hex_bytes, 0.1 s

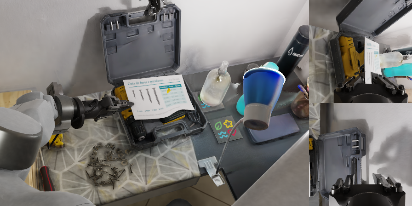R 39 623 771, -20 86 47, -32 -51 80, 46. L 19 808 556, 77 44 46, 51 -86 -2, 15. Camera 901, 9 81 57, 99 -11 0

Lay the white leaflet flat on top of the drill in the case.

7FF7E68368008008007DE7EF7DD7CC8067F6809CF7
